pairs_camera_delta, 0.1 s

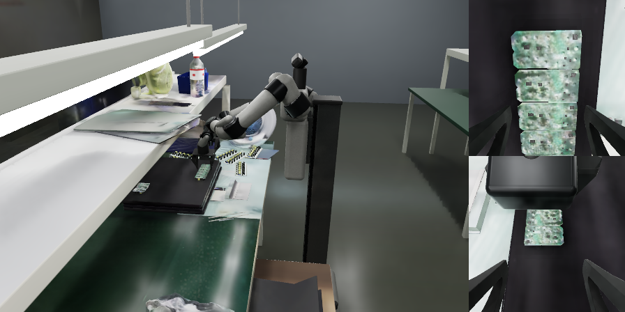R -140 -23 2188, -9 83 -55, -99 -4 11, 67. L -151 57 2092, 2 87 50, 99 5 -13, 67. Camera 855, 0 -94 -34

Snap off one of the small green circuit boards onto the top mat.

R: position x=+0 y=+0 z=+0 rotation rx=-0.1 ry=+0.0 rz=+0.0 grip=+1 | L: position x=+0 y=+1 z=+0 rotation rx=+1.7 ry=+0.1 rz=-0.4 grip=+2
